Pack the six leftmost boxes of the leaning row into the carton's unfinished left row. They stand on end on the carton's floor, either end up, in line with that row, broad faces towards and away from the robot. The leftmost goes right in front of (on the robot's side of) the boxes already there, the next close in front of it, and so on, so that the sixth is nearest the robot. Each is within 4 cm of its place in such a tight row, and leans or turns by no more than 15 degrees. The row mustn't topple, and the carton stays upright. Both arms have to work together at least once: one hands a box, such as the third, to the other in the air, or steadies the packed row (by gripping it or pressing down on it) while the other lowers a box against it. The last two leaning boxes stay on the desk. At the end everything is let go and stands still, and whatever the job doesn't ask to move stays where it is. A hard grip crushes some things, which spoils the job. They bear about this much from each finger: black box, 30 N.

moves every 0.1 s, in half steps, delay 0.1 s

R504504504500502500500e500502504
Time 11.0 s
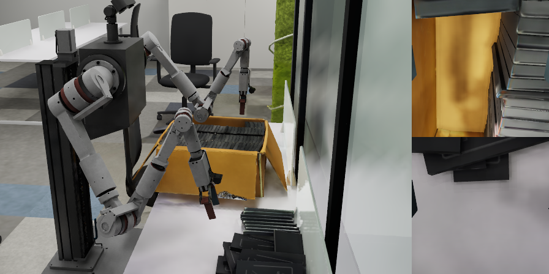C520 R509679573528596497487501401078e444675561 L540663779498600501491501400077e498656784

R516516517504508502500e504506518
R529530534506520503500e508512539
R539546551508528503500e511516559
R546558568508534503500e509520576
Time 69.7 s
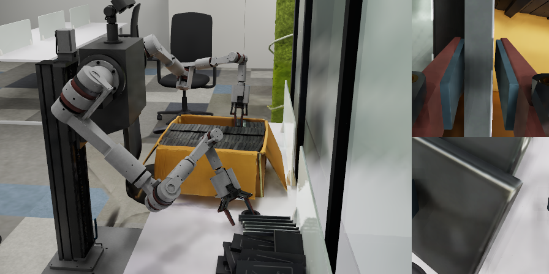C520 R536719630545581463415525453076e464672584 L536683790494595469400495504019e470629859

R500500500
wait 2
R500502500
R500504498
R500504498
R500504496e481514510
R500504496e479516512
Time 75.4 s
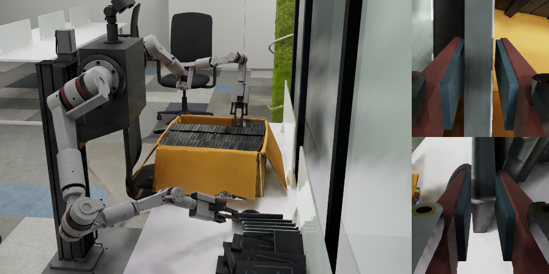C520 R528713633574547548496574433013e415661525 L536683790494595469400495504019e470629859

R500500498500500500495
R500496500500500500504 L500496500
R500492500 L502492500
R500476500 L506478499
R500464500 L508464499
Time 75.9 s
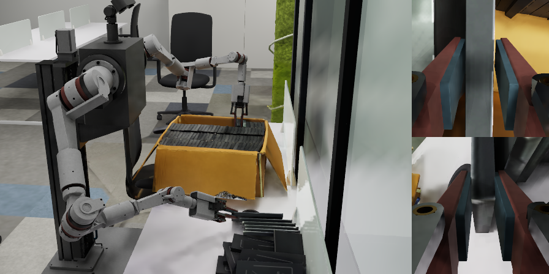C520 R527713633574548548496574432013e415661525 L536682789494595469400495504019e471628859

R501432508497496494500e501494494 L513436489496502500500
R499404514497492490500e505490491 L518414478494502501500
R500404526496486482500 L516414454486506499500
R501416532492482477500 L508422435478510500500e533486483
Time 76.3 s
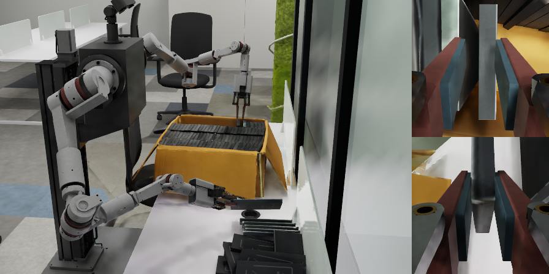C520 R527698636574545550503572431013e417659523 L539668786493593465400494506019e476624857

R497424536490482475500 L504428429476510502500e532492481
R497428538490480473500 L504434431476508502500
R497430538492478473500 L502436430476510502504
R497430536492480475500e520492496 L502436430478510500500
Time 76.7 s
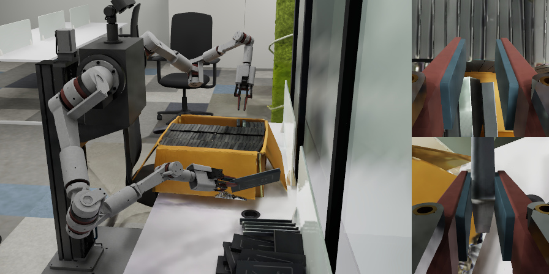C520 R526681644573534559530562428013e422655521 L539652770487585449401494515019e484623852

R497432536490480475500e522494500 L502434430478510500506
R497430538492480475500 L502434430476510502506
R497430538492480475500 L502436430476510502506
R497428538490480473500 L502436430476510502505
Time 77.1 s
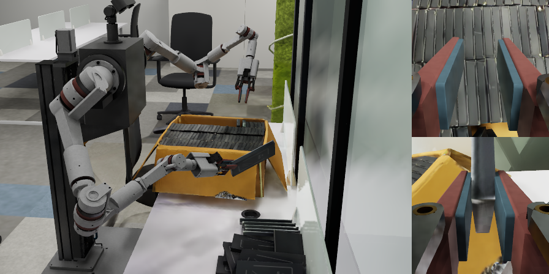C520 R526667652569525568552548429013e429652519 L539639755481575436403496523023e491624845

R497430538490480473500e542480498 L500434430476510502506
R497428538490478473500e542480498 L500434430478510502505
R497432536492480475500 L502436430478510502506
R499430536492480475500 L502434430476510502505
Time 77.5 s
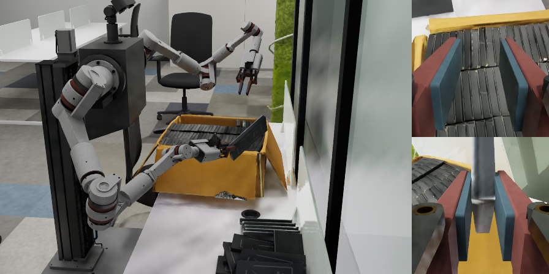C520 R525652660562517576570530436013e439646518 L539625741475563426405498531026e498625836

R497432538490480475500 L500434430476510502506
R497428538490480473500e560454501 L500434430476510502505
R495428539490478473500e558452503 L500436430476510502506
R497430538490478475500 L500436430476510502505
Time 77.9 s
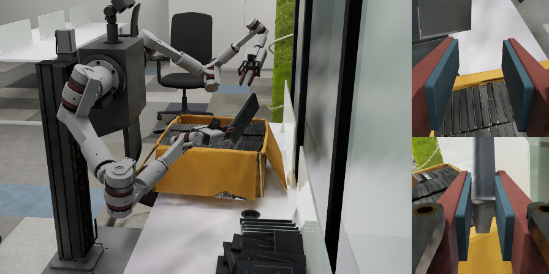C520 R523638668552513584584510447013e451637518 L539612726468548418407503537029e505625826

R499428536490480475500 L500434430478510502506
R497428536490480475500 L498434430478510502505
R498458522497488488500e516512519 L498462460486506501505
R501488508e503510508 L499490490
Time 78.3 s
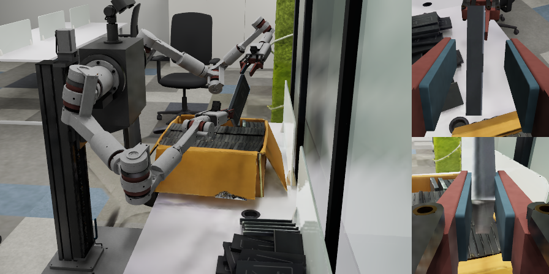C520 R523626675543511590590492457013e460631520 L539600714463536415410507542032e510625817

hold
hold
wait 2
R503492508 L500502502
R506484518 L502506504
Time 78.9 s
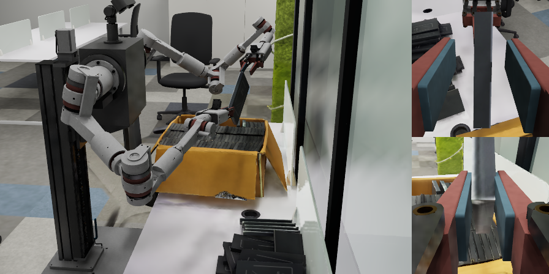C520 R523625676542511590591493458013e461633522 L539599713463535414410508542033e510625816

R508478521e511540533 L503506506
R508478521e508548539 L503506506
R503488514 L500504504
R501488514 L500504504500500500494
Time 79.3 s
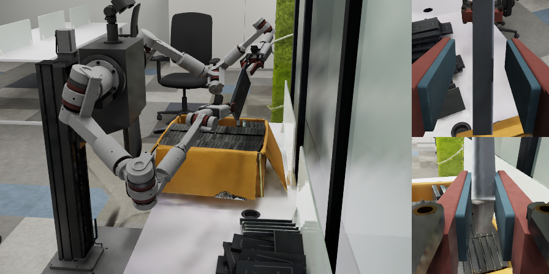C520 R524622679542511590591493458013e463639528 L539600714463535414410508542033e510625816

R505486516e507534532 L502504504500500500494
R506482518e506544540 L502504504500500500494
R506484518 L500506504500500500495
R505486516 L500506504
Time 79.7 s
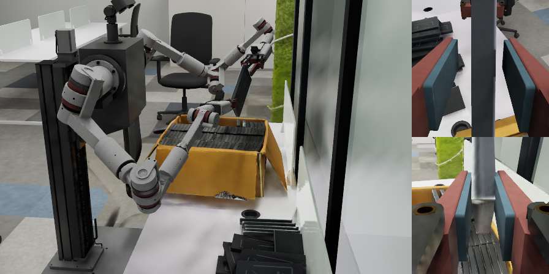C520 R526620682542511590591493458013e464644533 L539601715463535414410508542029e509626816

R503492510e499534530 L500502504
R500496502e492534523 L500500502500500500494
L502500500500500500494
L500500500500500500488
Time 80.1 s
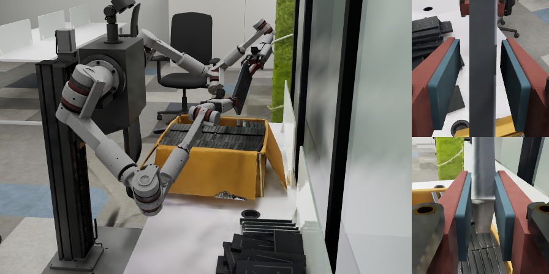C520 R526619684542511590591493458013e464648537 L540602715463535414410508542024e509626817

L500500500500500500488
L500500500500500500488
L500500500500500500492
L500500500500500500495
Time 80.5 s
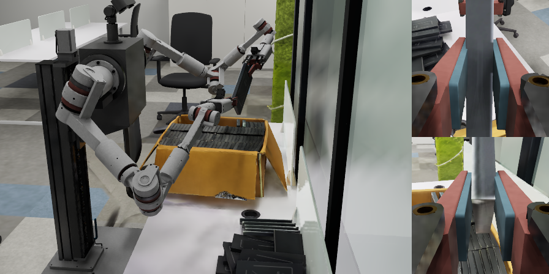C520 R526619684543511590590493458013e464648537 L539602715463535414410508542013e509626817

L500500500500500500495
L500500500500500500495
R500500500500500500522 L500500500500500500504
R500500500500500500522
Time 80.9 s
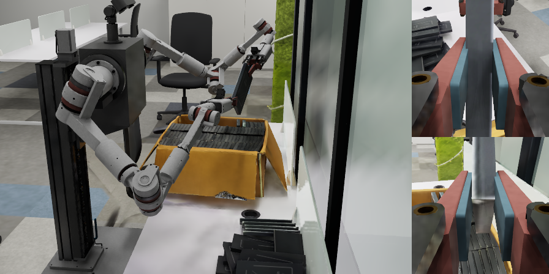C520 R526618684543511590590493458017e464648537 L540602715463535414410508542013e509626817

R500500500500500500516
hold
hold
hold
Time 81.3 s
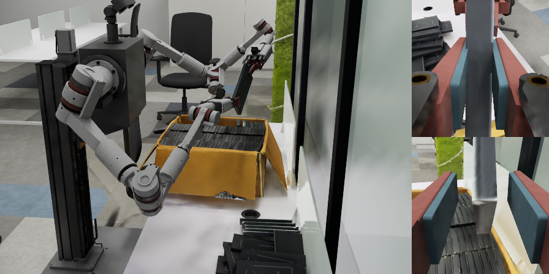C520 R526618684543511590590493458033e465648537 L540602715463535414410508542013e509625817

hold
R493478495500500500540 L510480525
R487458489500500500540 L520458548
R491468493500500498534e501510512 L515468533
R498490498500500498516e495518514 L505490510
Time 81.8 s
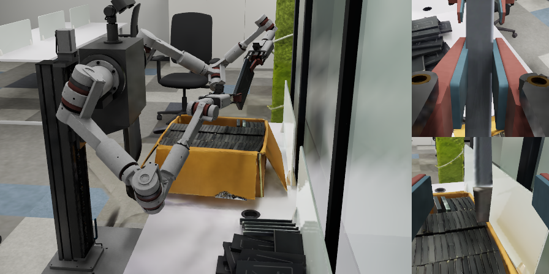C520 R525613682543511590590492458067e466647537 L542597721463535414410507542013e510622818

R498498502502500500505
hold
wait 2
L496512518508498499500e495498512
L486546568526494496500e480494546
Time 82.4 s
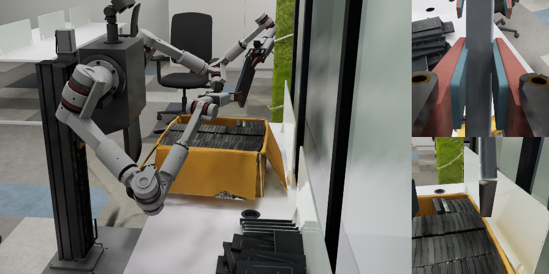C520 R525612682543510590590492458076e465649538 L542597723463537415410507542013e508621823

L474586631550486494500e458490586
L460608686568478494500e436480614
L450608721580472493500e421470626
L443590734584468493500e414460618
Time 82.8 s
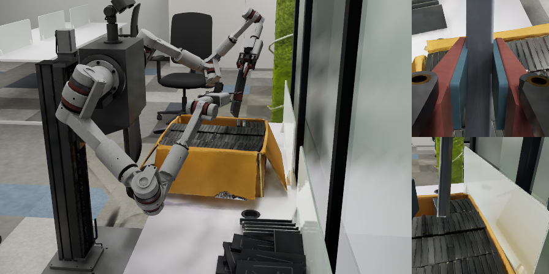C520 R525612682543510590590492458076e465649538 L535616753474569433405496532013e500618837

L439562720578466493500e415456602
L446536678562470494500e427460579
L462516612538482497500e452472546
L486504543514494499500e482488518
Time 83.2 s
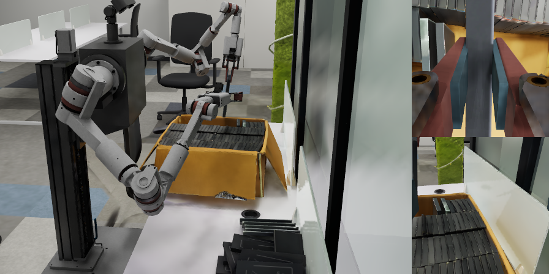C520 R525612682543510590590493458076e465649538 L523628796489596474401490505013e485610856

L497500508
hold
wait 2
L507522493e496508500
L525580484498496502500e480532506
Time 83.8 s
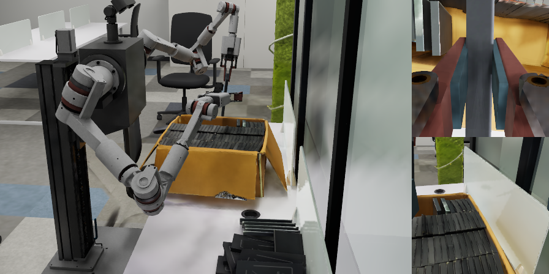C520 R525612682543510590590492458076e465649538 L523629797489596474401490504013e481611859

L534650481498494502500e459554514
L529698485e441566519
L510712495502502500500e436562520
L492686503504504498500e439550517
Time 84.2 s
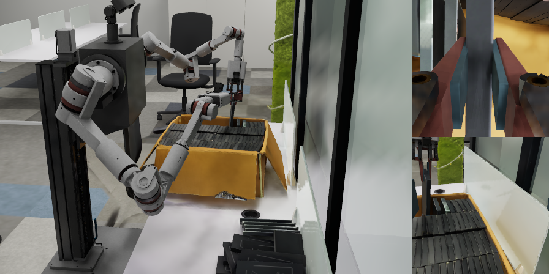C520 R525612682543510590590492458076e465649538 L531666793492596473400492503013e474620861

L484622505e461528512
L488550503e484510503
L496510502
hold
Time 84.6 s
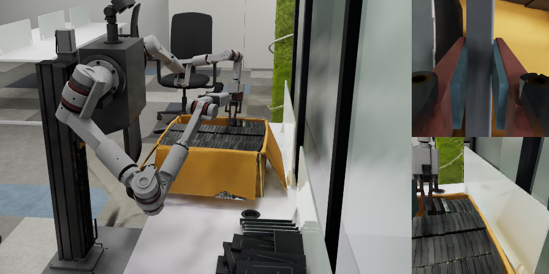C520 R525612682543510590590492458076e465649538 L529681793491596474400492503013e468625862

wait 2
L510502495500502498500e506504495
L525504486500502496500e517512486
L528504481499500494500e519514484
L515502489e511508491
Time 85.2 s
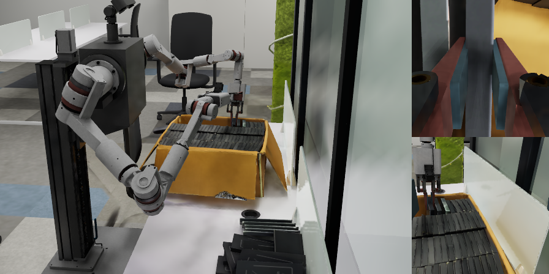C520 R525612682543510590590492458076e465649538 L532681792493597475400494504013e469626861

L504500498
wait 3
L500502498
L500502500
Re490530525 L500504500
L500500500
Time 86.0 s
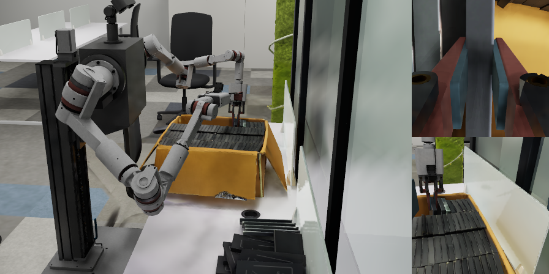C520 R525612682543510590590492458076e465649539 L533681791495597474400495504013e470627860

R500500500500500500500 L500500500
L500500500
L498498500
hold
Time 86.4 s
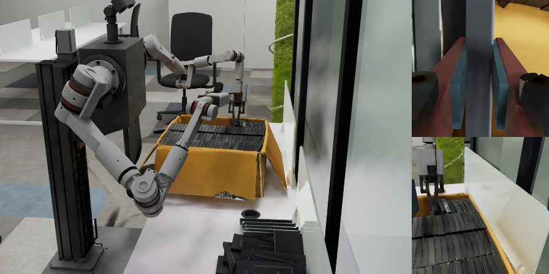C520 R525613683543510590590492458076e464652541 L533681791495597474400495504013e470627860

R502500500520504540500 L498498500500500500514
R500500500540510583500e485544539 L496500500500500500505
R500500500544512592500 L498500500
R500498500544510590500
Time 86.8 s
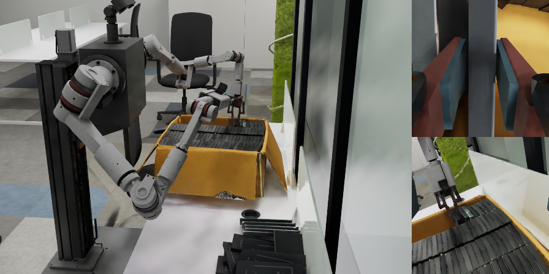C520 R525612682543511590578545457076e462658547 L533682791494596474400495504019e470627861

R500498500544510592500
R500500500544510592500
R500498500546512592500e478548564
R500500500546512592500e476546568
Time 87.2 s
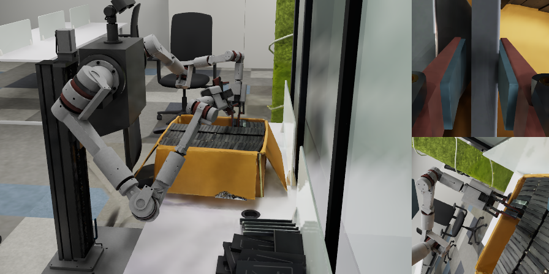C520 R525612682543511590531591474076e459665556 L533682791494596474400495504019e470627861

R498498502527506550500
R498500500505500510500
R500500500
hold
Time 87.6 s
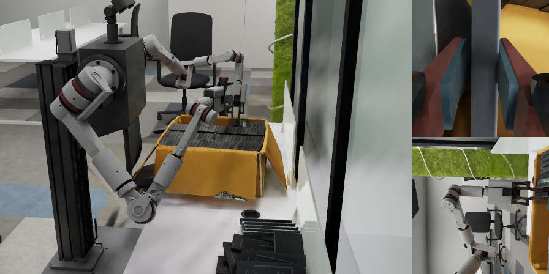C520 R525613682543510590500599489076e456671563 L533682791494596474400495504019e470627861

hold
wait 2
R502514504496500504500e500502502
R509556511487502511500e505500506
R518608520476506518500e509500511
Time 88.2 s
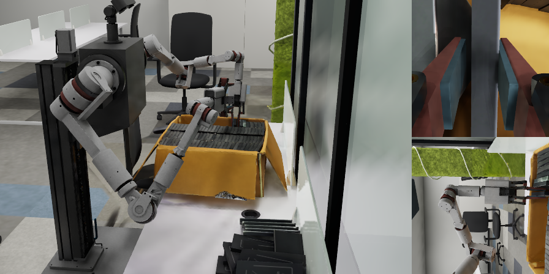C520 R525616683543514589498599486076e457670564 L533682791494596474400495504019e470627861

R522656520464510527500e514498517
R521690510453514532500e522496520
R521714488445520535500e526492524
R521718460441528535500e527492528
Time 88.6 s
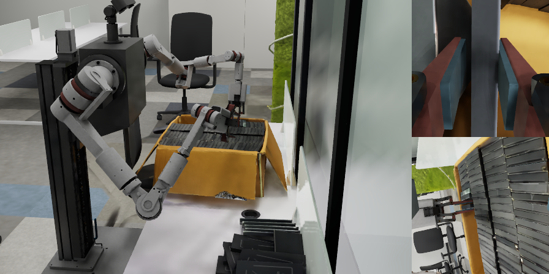C520 R531658684544554572471584455076e461670568 L533682791494596474400495504019e470627861

R517712426435536532500e529490530
R515688398434542526500e531488529
R513654376435546518500e529488528
R510616363437548510500e527488528
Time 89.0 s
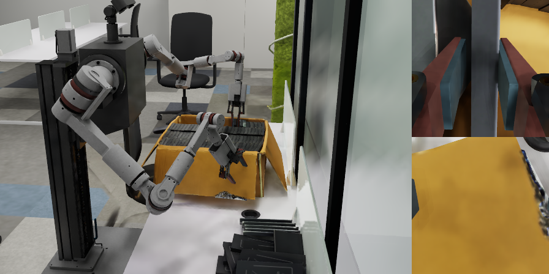C520 R534695666545585529442552437076e466668572 L533682791494596474400495504019e470627861

R508576365444548501500e526486526
R505542377451544494500e522488522
R503516395459538492500e518490518
R501502426471528493500e515492515
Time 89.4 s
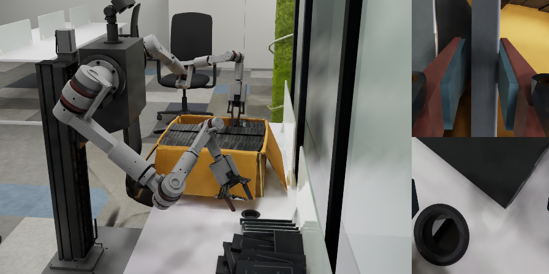C520 R536710635545585473419527448076e471665577 L533682791494596474400495504019e470627861

R500498460483516493500e509494507
R501498486494506497500e502498504
hold
hold
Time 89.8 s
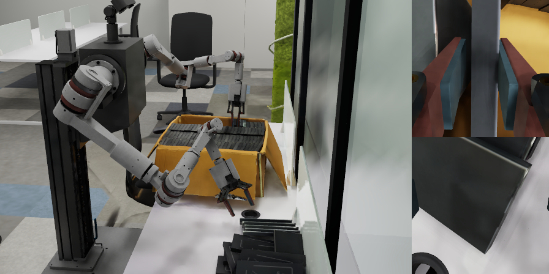C520 R536709630545581464416525452076e472665579 L533682791494596474400495504019e470627861

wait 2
R501520490498500500500e493506495
R500560474494500501500e478514484
R497566468492500501500e476516484
R496536480e487508491
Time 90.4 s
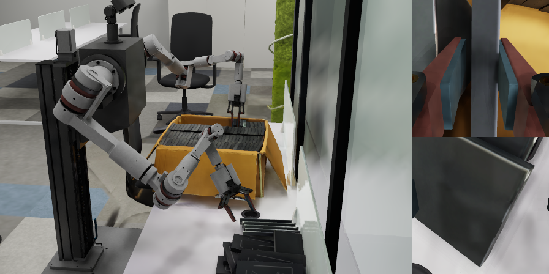C520 R536718626546580461416524451076e470666577 L533682791494596474400495504019e470627861

R499508494
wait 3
R500502500
R500504498
R498504498e473524512
